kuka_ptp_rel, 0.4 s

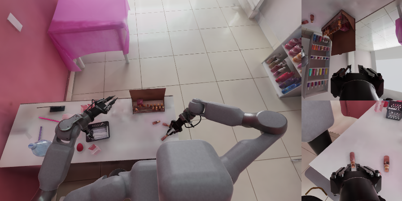R joints -132 -36 79 113 46 6 -56, 265 -62 18, -39 56 -73, 82 57 0, 13. L joints -56 18 75 -124 100 -28 -29, 445 251 278, 71 -63 -31, 67 74 2, 21. Camera 52 53 1045, 43 -1 -90, -5 -100 -1

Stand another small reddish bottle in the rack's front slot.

R: PTP_REL {A1 3.33, A2 1.50, A3 0.77, A4 0.08, A5 2.18, A6 -0.66, A7 -3.84}
R: GRIP(0.0)
L: GRIP(20.4)
